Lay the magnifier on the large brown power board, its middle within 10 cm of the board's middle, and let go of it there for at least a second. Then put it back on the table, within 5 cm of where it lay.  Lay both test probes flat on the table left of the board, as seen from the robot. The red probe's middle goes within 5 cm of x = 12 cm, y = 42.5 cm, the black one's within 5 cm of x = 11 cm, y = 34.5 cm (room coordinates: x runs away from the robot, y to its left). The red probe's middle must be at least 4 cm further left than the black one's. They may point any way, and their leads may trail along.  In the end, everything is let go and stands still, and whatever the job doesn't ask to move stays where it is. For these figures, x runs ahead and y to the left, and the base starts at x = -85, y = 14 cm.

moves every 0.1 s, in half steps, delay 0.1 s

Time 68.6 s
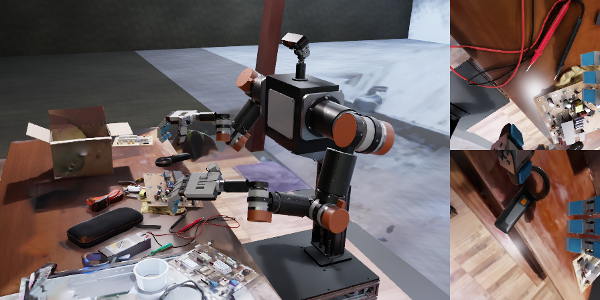C520 R437684782500600500564500423082e502687823 L481689635523586545407533485124e584688604 E500540

L497474501
L496472500
L496472500e478492524
L497472501e476490534
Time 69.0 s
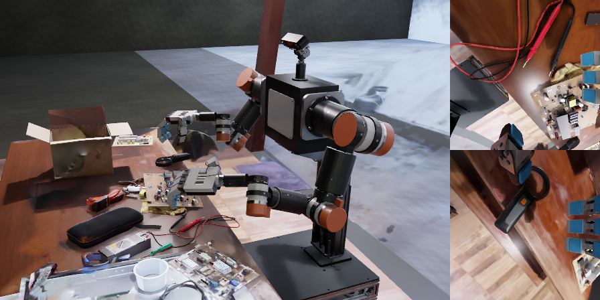C520 R437684782500600500564500423082e502687823 L481684636523586545407533485124e581687605 E500540

L497478501
L497490501
hold
hold
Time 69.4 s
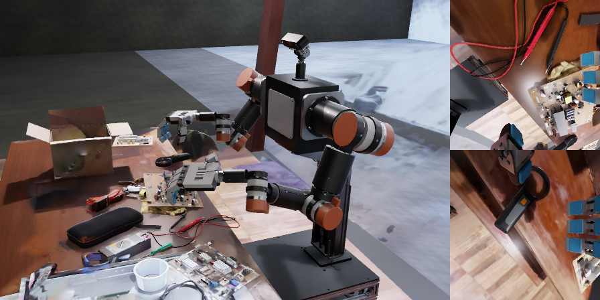C520 R437684782500600500564500423082e502687823 L480681636523586545407533485124e578686609 E500540

hold
hold
hold
hold
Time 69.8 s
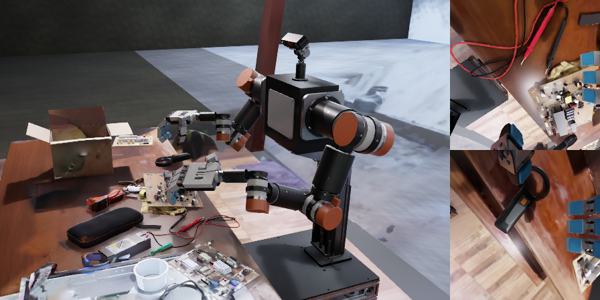C520 R437684782500600500564500423082e502687823 L480681636523586545407533485124e578686609 E500540

hold
hold
hold
hold
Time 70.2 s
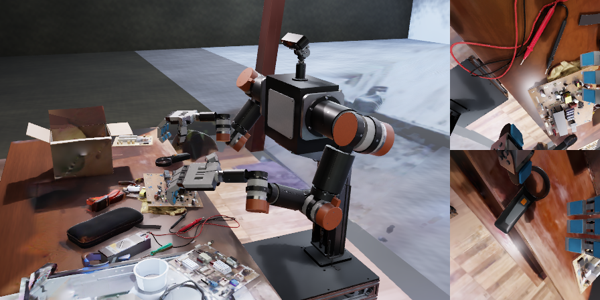C520 R437684782500600500564500423082e502687823 L480681636523586545407533485124e578686609 E500540

hold
hold
hold
hold
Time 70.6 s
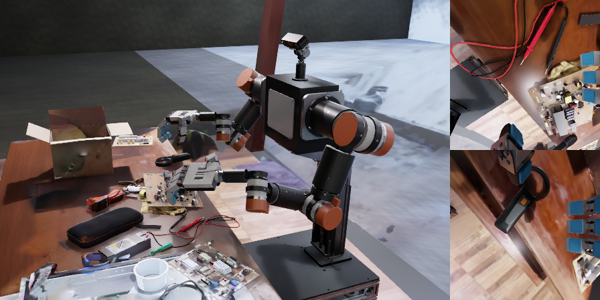C520 R437684782500600500564500423082e502687823 L480681636523586545407533485124e578686609 E500540

done
